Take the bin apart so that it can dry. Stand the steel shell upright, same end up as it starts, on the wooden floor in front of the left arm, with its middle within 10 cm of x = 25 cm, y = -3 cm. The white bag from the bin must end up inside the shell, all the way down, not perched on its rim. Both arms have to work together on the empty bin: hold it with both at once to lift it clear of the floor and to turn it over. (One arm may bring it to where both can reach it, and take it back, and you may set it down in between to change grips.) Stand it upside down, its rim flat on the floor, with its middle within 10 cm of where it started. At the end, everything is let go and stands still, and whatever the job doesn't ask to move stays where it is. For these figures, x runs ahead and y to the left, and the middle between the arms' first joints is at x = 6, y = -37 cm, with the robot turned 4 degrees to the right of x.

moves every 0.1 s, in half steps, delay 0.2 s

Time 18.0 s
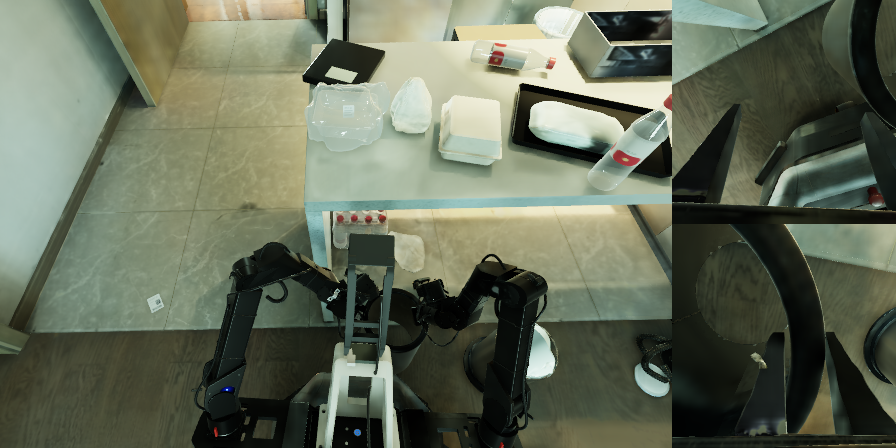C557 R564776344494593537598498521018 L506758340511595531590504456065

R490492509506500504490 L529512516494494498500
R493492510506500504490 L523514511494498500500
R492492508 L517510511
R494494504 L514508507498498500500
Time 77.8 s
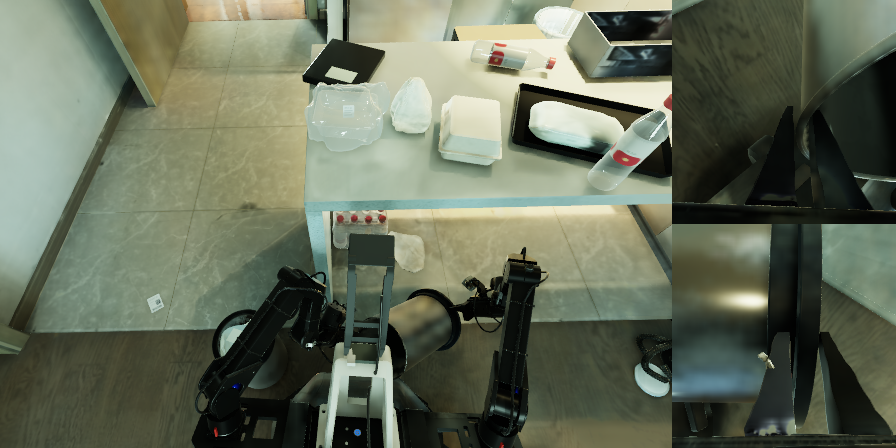C557 R595799357434570526570546554012 L518798329566573519571447453006

R521416525529496490490 L539506508510508495495
R521412523531496490490 L541504512512506495495
R519416523530496492490 L539502514512506497495
R517416521528496492490 L539500520514506495495
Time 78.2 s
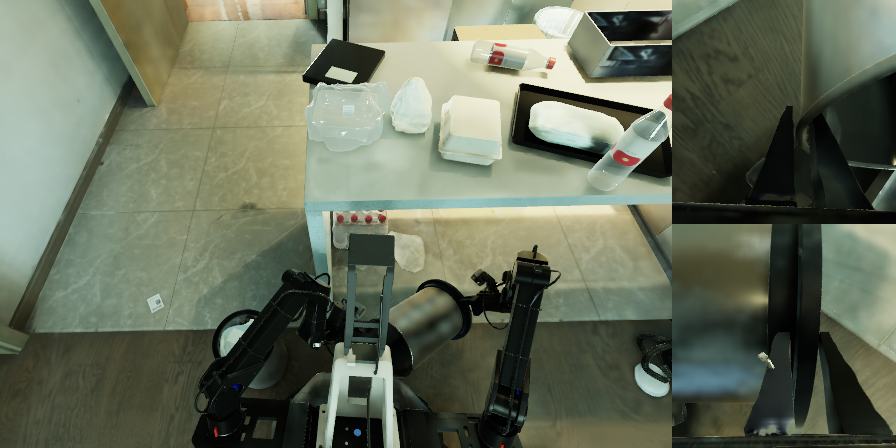C557 R601789360440572535573533559012 L524799331570568520566448446006

R521412521529496488490 L540494534516504491495
R517414521529496490490 L538492534516502491495
R515412519531496488490 L538488540518502491495
R513408519533496486490 L539488542519502491495
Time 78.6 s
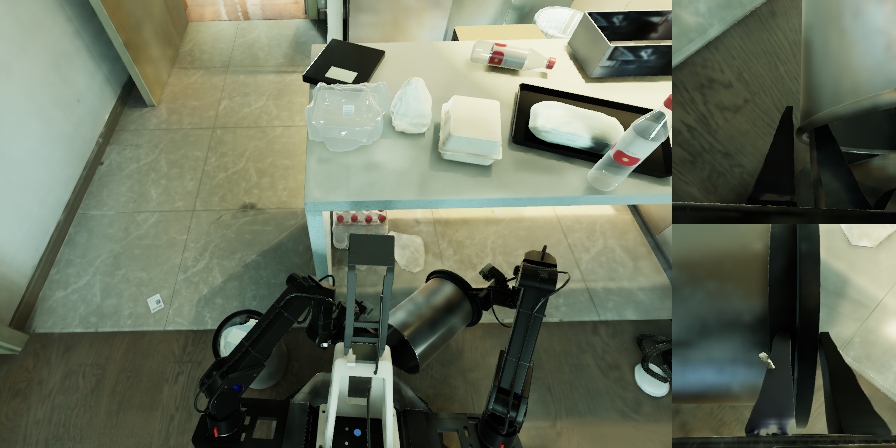C557 R606775363447571546575515564012 L532800335574563523561451437006

R509414518529494488490 L534488540516500491495
R507412518529494488490 L537484544517500489495
R505406516533494486490 L539482550521500489495
R501412516531492488490 L533484546518500491495
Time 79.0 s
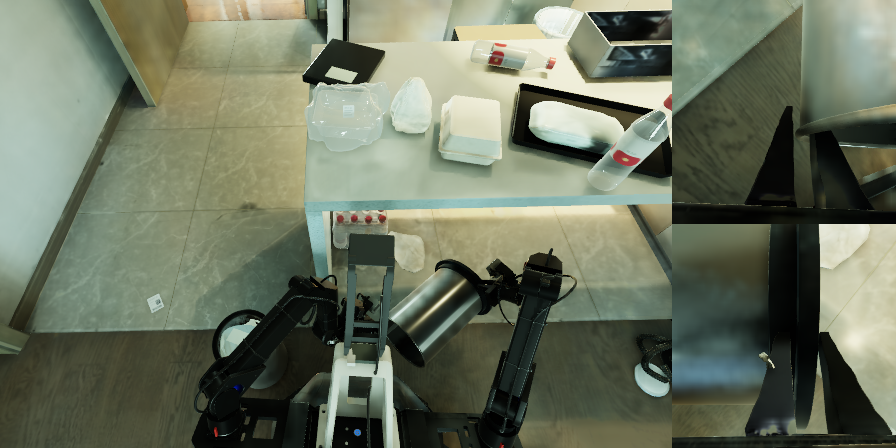C557 R609763365454569556576498565011 L539799341578556528556456430006

R497412512531492486490 L533480548517498489495
R495406512533492484490 L535478554521498487495
R493414510531490486490 L529478548519498489495
R488414509531490486490 L529476552519498489495
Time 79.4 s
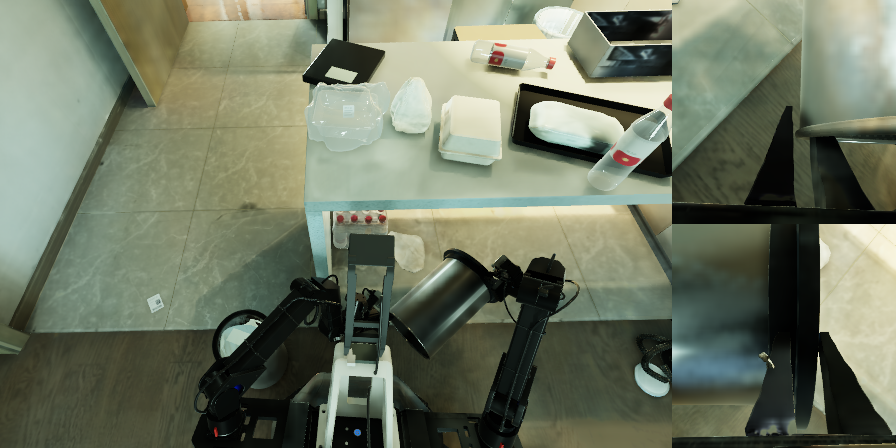C557 R612751366460564566575480564011 L546798349582547533552461424006

R486406507533490482490 L531474556521498487495
R482418507529488484490 L525474551517496489495
R478416507531488484490 L523470551519494487495
R476410503535488482490 L525466559525494485495
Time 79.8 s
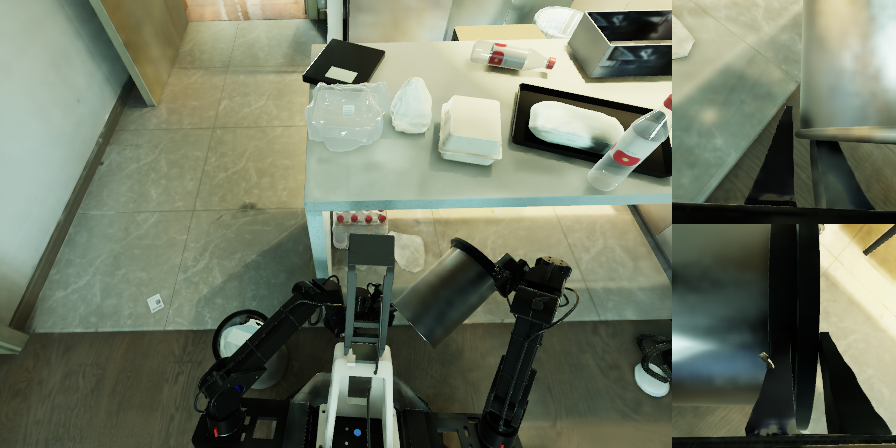C557 R612739367466557575571463560011 L551795357585535538549468419006

R476420503529488484490 L519468551519494487495
R472420502531486482490 L517464551519494487495
R466412500535484480490 L519458559525492487495
R470424500529484482490 L515462549519492489495
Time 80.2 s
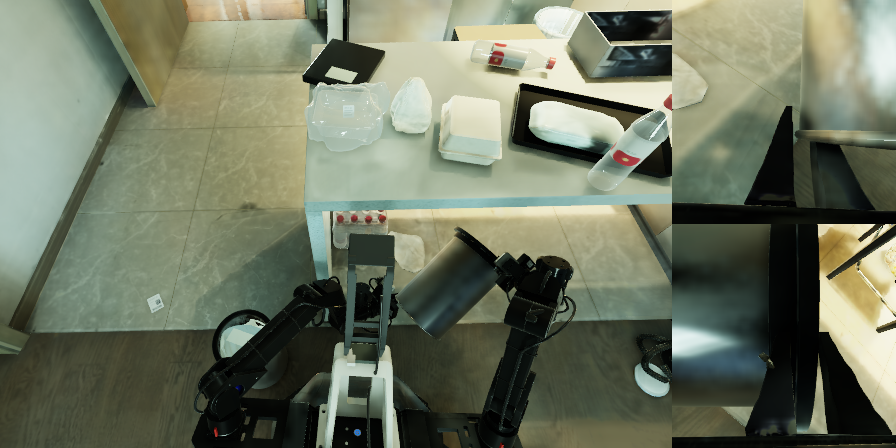C557 R610730368469549581567450555011 L555791364587524543548475416006

R464422498529484480490 L509456552521490487495
R458416494535482478490 L509450556525490483495
R445402491541478474490 L508438564531486480495
R441402491541476474490 L502432566533482480495
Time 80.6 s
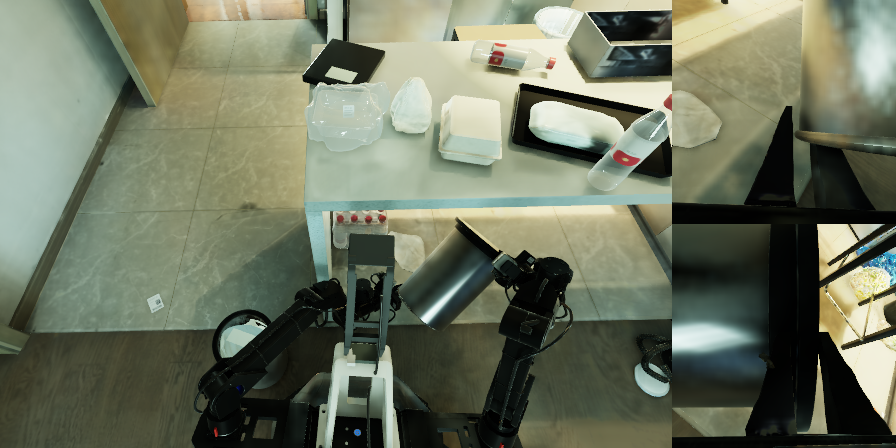C557 R607718368470538587559435548011 L559786372587509549549483415007

R437408488541472474490 L496430560531480480495
R435412486539470474490 L489428555531480480495
R435418484539470474490 L483428549529478480495
R431418482539468474490 L477426547529474480495
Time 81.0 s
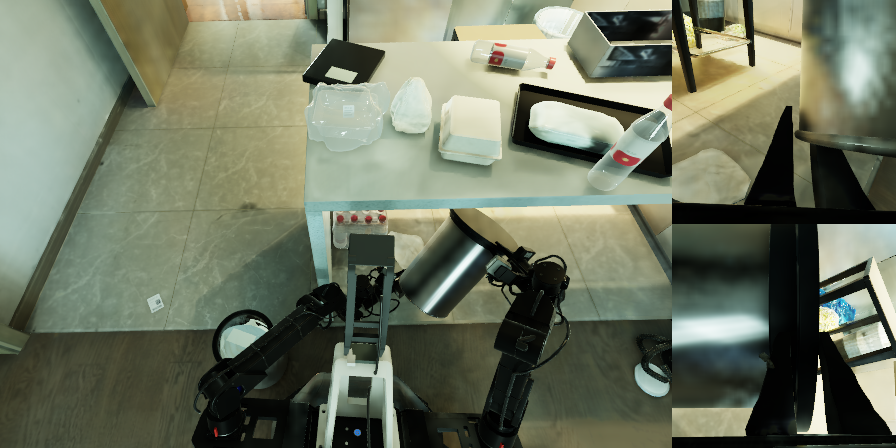C557 R599705367465523591545419538011 L559776382582487556556494417007

R449442485527476480490 L484448533517482487495
R469464488515486487490 L491468521508492494495
R481476491510490491490 L497480514
R481476491510490491490 L497480512
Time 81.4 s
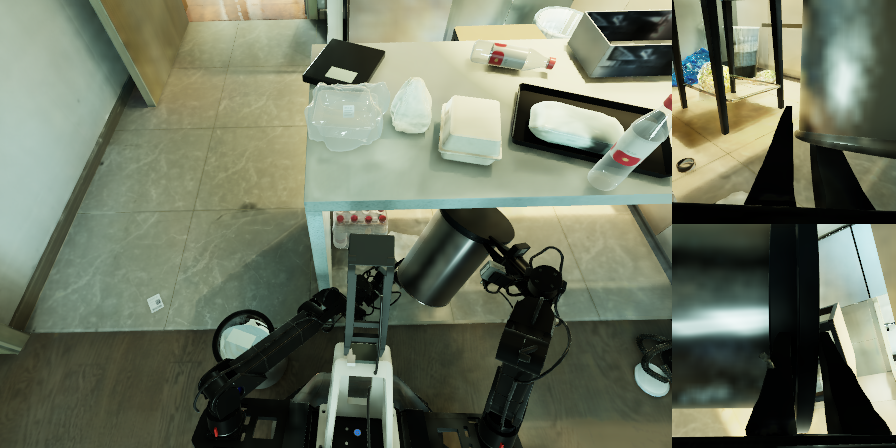C557 R592696366457513589533410529011 L556768387573472562565501424007

R481476491510490491490 L497480514
R484478493508492492490 L497482514
R486480493508492492490 L497484510
R490486495506494494490 L498490508
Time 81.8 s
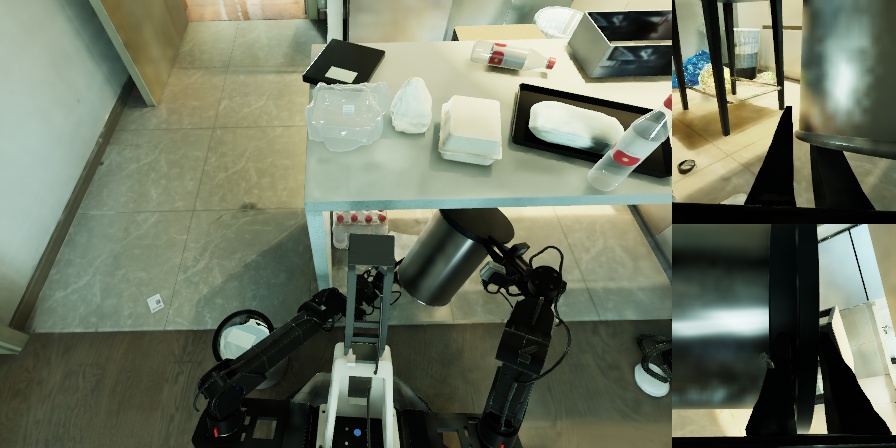C557 R591695365456512589532410529011 L556767387573471562565501424007

R496494498 L498494506
hold
hold
hold
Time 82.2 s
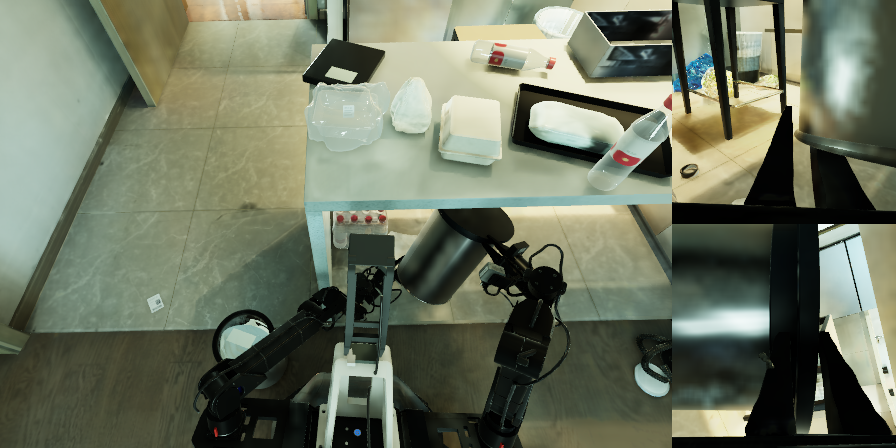C557 R589693364453511588529408527012 L556765389572470562566501424007

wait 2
L498502500498500500535
L498502500498500500535
R504500502 L496496500502498500525
R508500504500506502490 L500494498504500500506
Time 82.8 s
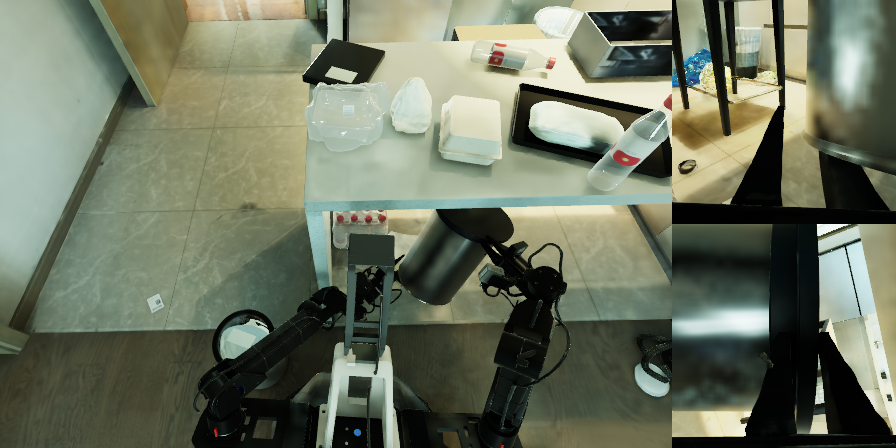C557 R588693364451512587526408528011 L557766389573472563565500424025

R506500504 L502498494
R504500504 L502500496
L502502496
L498520494491500511500
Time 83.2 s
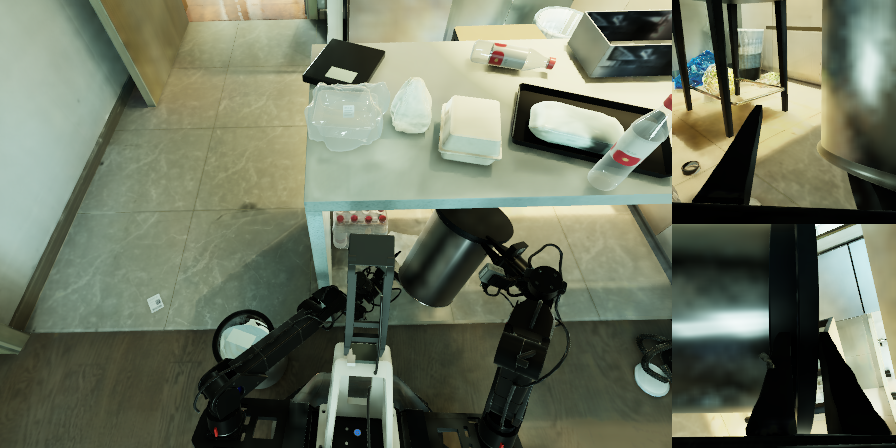C557 R589694364452512587528408528011 L556765389572471563566500425040

L495538490481500519500
L491546490477500525500
L493552488478502527500
R515520515494514500490 L493554486476502527500
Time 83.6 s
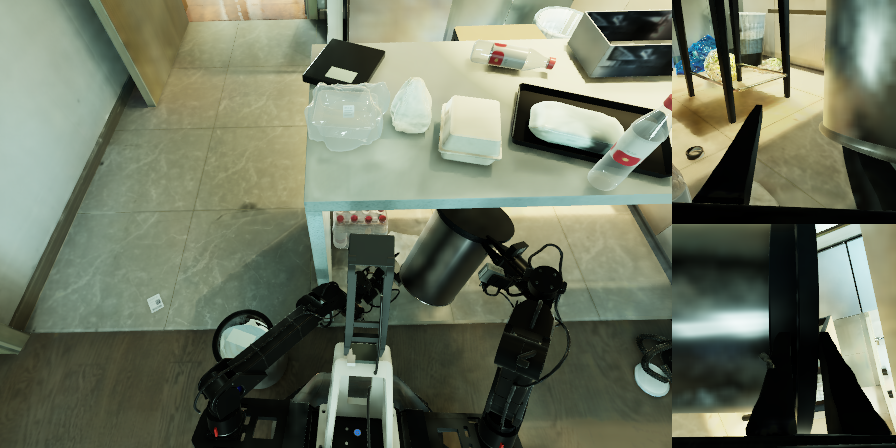C557 R589694364453512587527408527011 L555768389573480565567501426040

R530542530490528497490 L491554486475502525500
R519534523490520499490 L495536488485502517500
R511532521490516501490 L495536488485502517500
R518534531492524496490 L493548486479502523500
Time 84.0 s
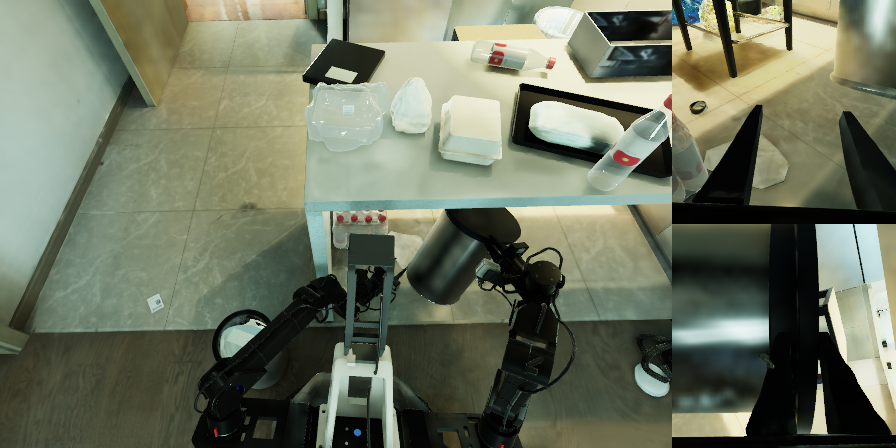C557 R593698368465516592528408527011 L553776388575500567567500425040

R530544538492534494490 L495536488485502517500
R524548537490530499490 L500516492492502506500
R516546533490528501490 L502510494
R518542535490530499490 L502510494
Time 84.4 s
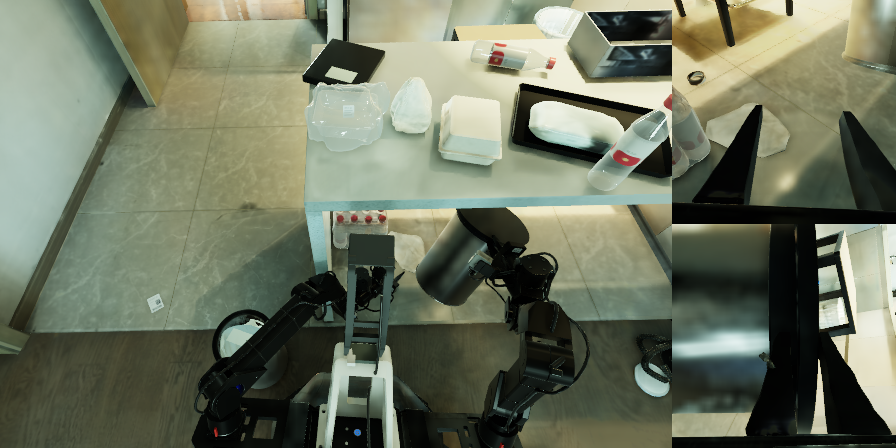C557 R601709373489525596532410528011 L552781387574514566566501425040

R520536533492530496490 L502510494
R518534533494528498490 L502510494
R520534529494530498490 L502508496
R522536527494532500490 L502506496
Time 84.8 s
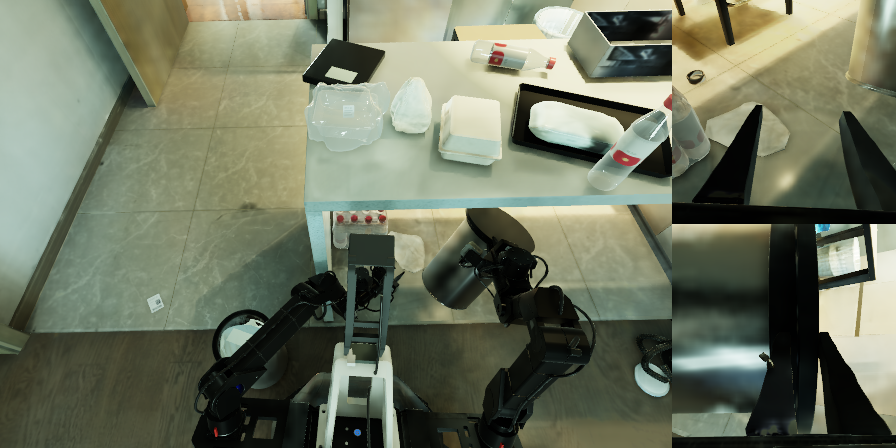C557 R607719378514535593537411528011 L552782387574515565566501425040

R523536523494534500490
R523536521494534500490
R523534517494534500490
R525534513494534502490
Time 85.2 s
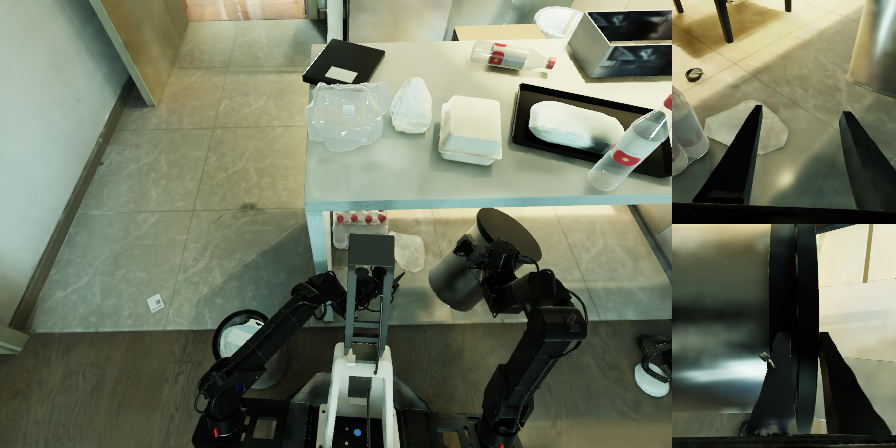C557 R613727382538540584541412523011 L552782386574516565566500425040

R524536507494534502490
R526536500494536500490
R528538492492536500490
R527538488492536500490
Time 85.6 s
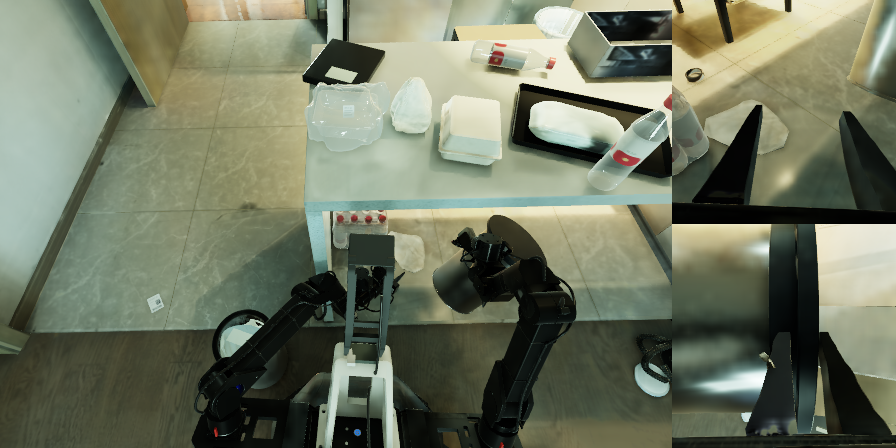C557 R619734383558543569546413515011 L552782386574516565566500425040

R527536480494536498490
R527536474494538498490
R528538464492538498490
R528540458490538497490
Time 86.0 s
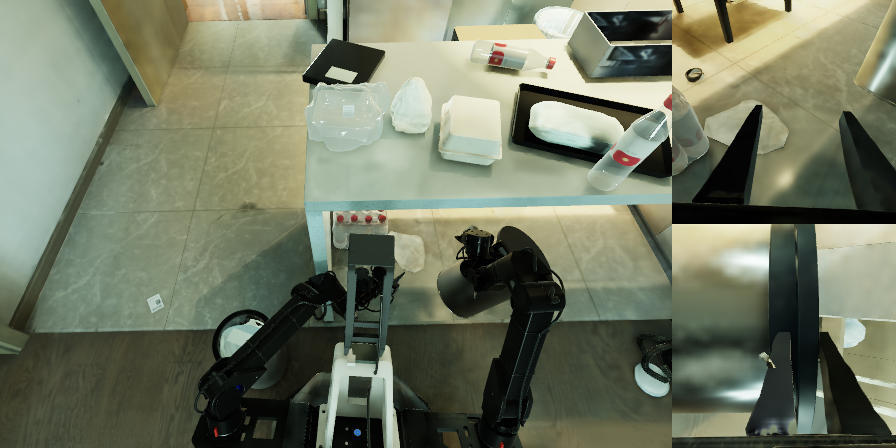C557 R624739380573544552549413506011 L552782386574516565566500425040

R527540446490538495490
R526542438490538493490
R526542430487536491490
R526540426485534489490
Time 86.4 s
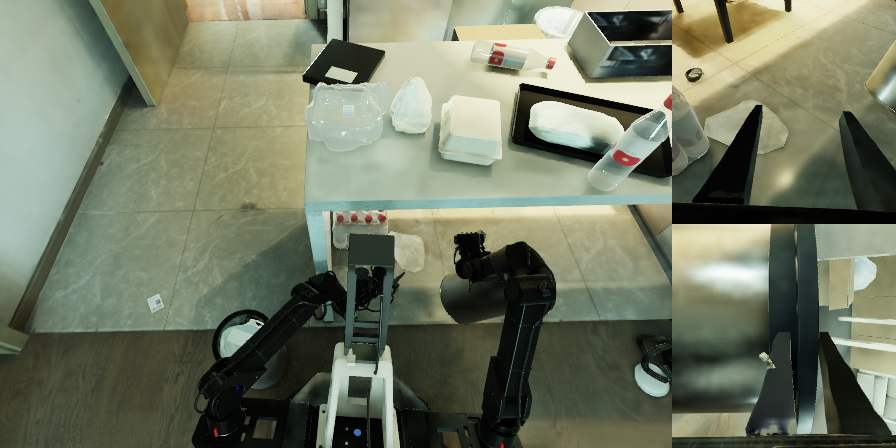C557 R629747371585545528549413490011 L552782386574516565566500425040

R519526447485520491490
R519526447485516489490
R520530435489522487490
R518530439483518487490
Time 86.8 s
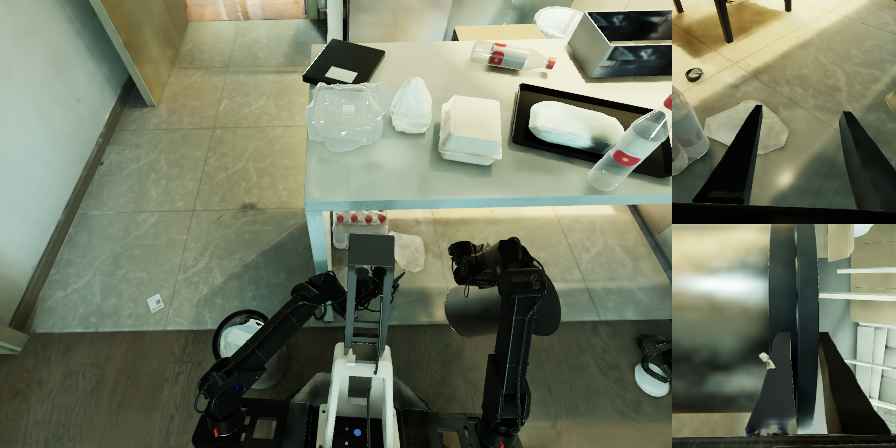C557 R632754361590543510544412483011 L552782386574516565566500425040

R518536435475514485490
R518538431481516483490
R518540431479514483490
R518546429473510484490
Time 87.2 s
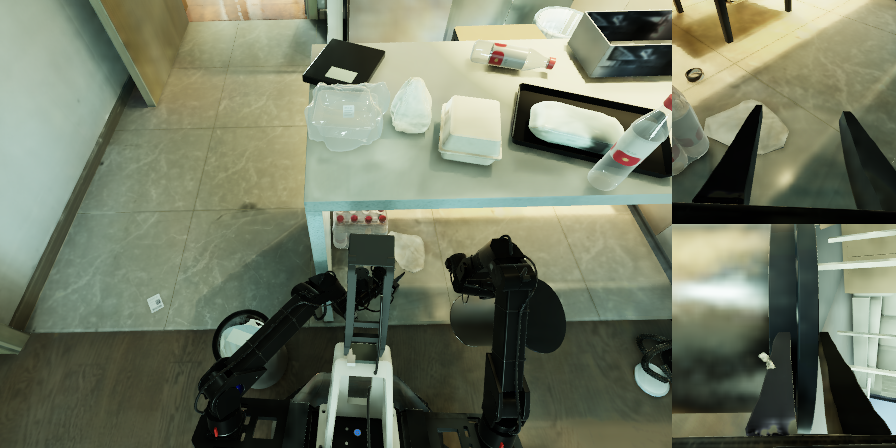C557 R634759353593538499537410478011 L552782386574516565566500425040

R518548431473506482490
R518550431473506482490
R513530445473504488490
R515534451471500488490
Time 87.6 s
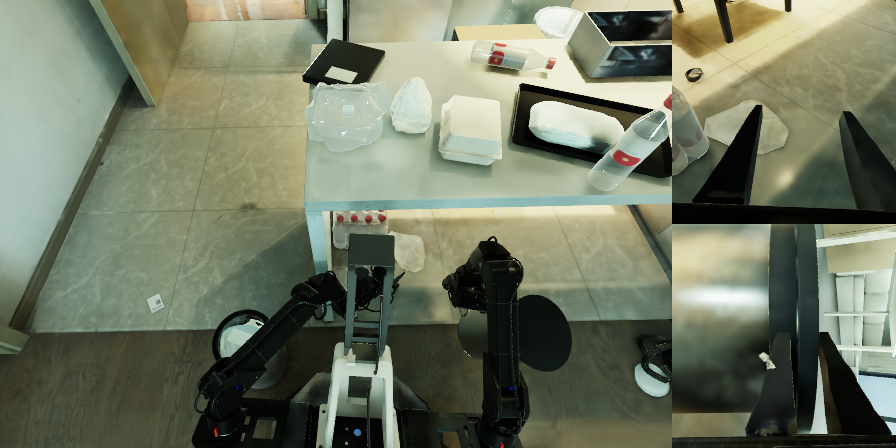C557 R636770342595528489524406477011 L552782386574516565566500425040

R515540453475498485490
R515548449475500485490
R511528455473500492490
R510520469474498494490
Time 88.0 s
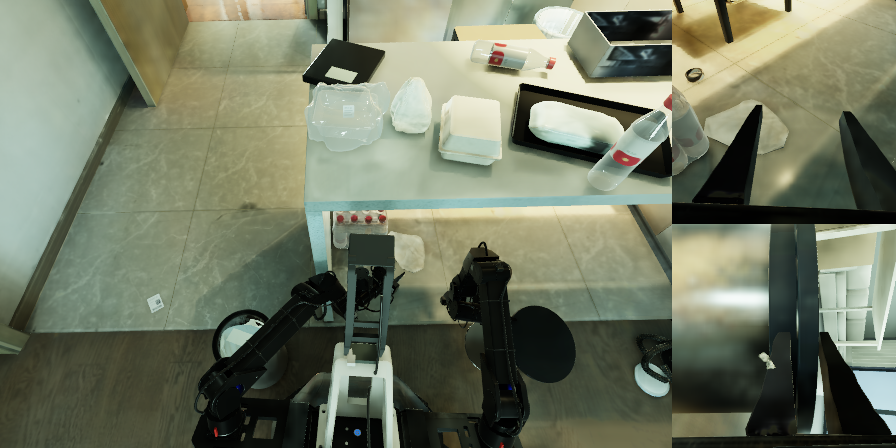C557 R638779336597519486516403481011 L552782386574516565566500425040

R509520479482498495490
R507524478482500497490
R507520476480500497490
R507514478480500497490
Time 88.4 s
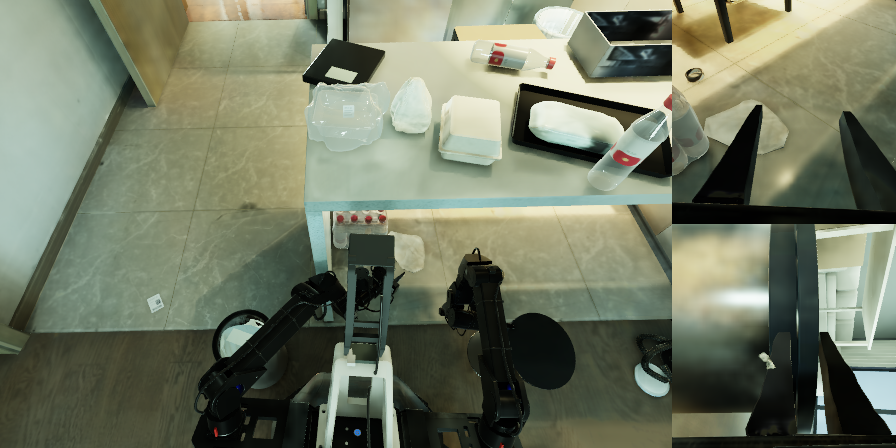C557 R639785334598516486513402484011 L552782386574516565566500425040

R507512480482502497490
R507512478484502499490
R507514478484502501490
R501514478488504501490
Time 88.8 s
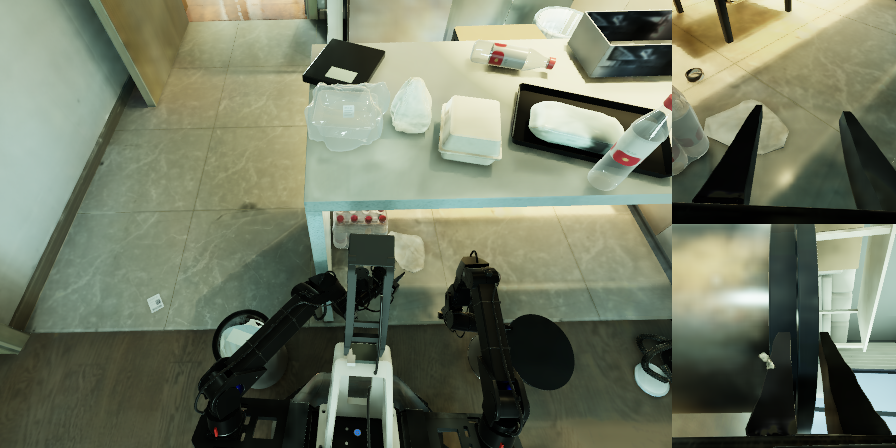C557 R639788334598514487512402487011 L552782386574516565566500425040

R495512478490506501490
R495512480488504501490
R499510478488504503490
R499510476488504503490
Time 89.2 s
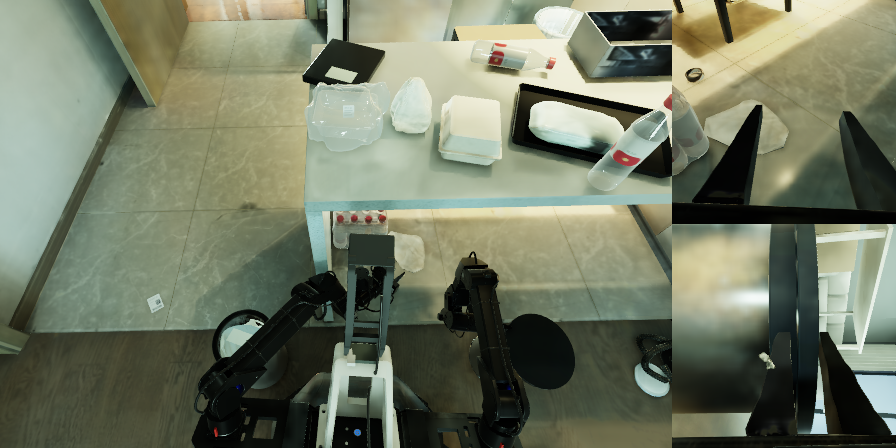C557 R639789335598512487511401489011 L552782386574516565566500425040

R499508476492506502490
R498508474492506502490
R498508474490504503490
R499508478490504503490
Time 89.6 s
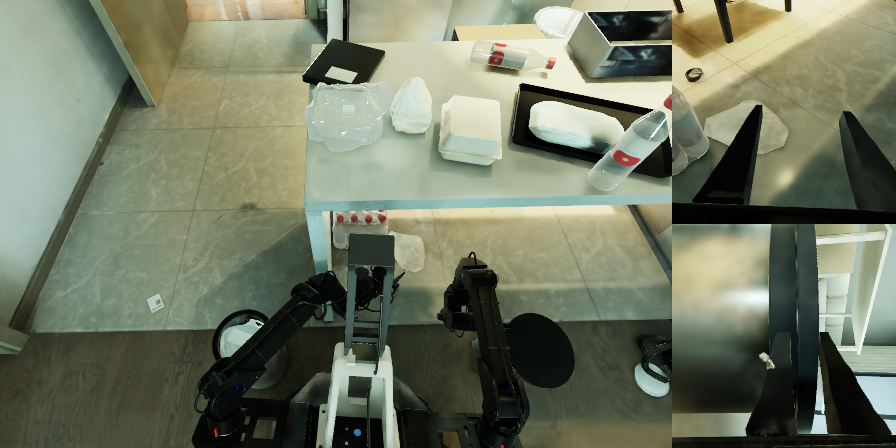C557 R639789335599512488511401490011 L552782386574516565566500425040

R499508480492504502490
R499508482492504502490
R499508482492504502490
R499506486494504500490
